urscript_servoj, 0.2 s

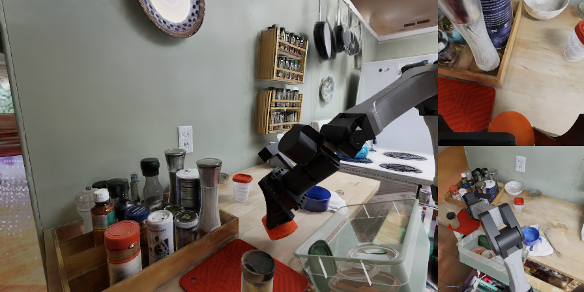R joints 58 113 81 -23 27 35, 297 365 69, 66 18 -73, 25 -97 -1, 64. Camera 60 764 336, 74 -65 -19, -66 -75 1
servoj([1.0080, 1.9808, 1.4100, -0.4001, 0.4794, 0.6028])
rq_move(36)

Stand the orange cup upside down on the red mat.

servoj([1.0444, 1.9366, 1.1686, 0.2371, 0.3786, 0.2140])
rq_move(74)
